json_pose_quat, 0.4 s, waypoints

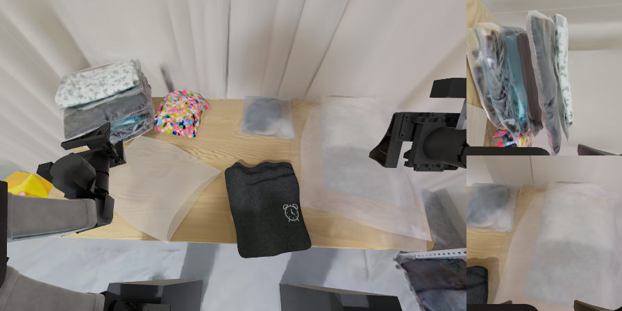R 331 -290 228, 73 1 -68, 2 -100 0, 73. L 435 413 138, 91 41 -9, 10 -1 99, 73. Camera 98 46 571, 54 2 -84, 4 -100 0
{"right": {"position": [0.331, -0.290, 0.228], "rotation": [0.003, -0.917, -0.009, -0.400], "gripper": 0.073}, "left": {"position": [0.435, 0.413, 0.138], "rotation": [0.354, 0.416, 0.609, 0.575], "gripper": 0.073}}

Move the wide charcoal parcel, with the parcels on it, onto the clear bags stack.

{"left": {"position": [0.433, 0.421, 0.136], "rotation": [0.360, 0.390, 0.620, 0.578]}}
